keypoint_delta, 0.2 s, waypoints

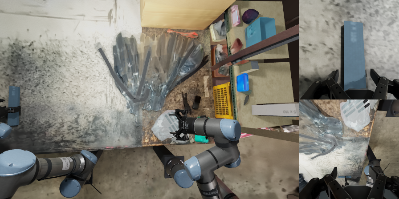R 223 774 -69, -50 87 0, 0 0 -100, 87. L -774 1180 20, -1 97 26, 100 0 2, 87. Camera 1197, 15 99 7, 99 -15 0

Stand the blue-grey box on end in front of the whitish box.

R500500500500500495500500504 L500501501503501501494500501
